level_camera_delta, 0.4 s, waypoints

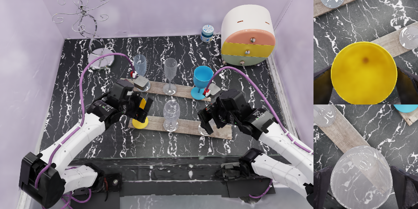R 190 826 382, -43 73 53, 77 0 64, 91. L -105 812 425, 35 72 59, 86 0 -52, 91. Camera 962, -3 88 47, 100 3 0

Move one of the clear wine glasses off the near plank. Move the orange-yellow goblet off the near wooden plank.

R498498504502502502500 L501503502500500500500
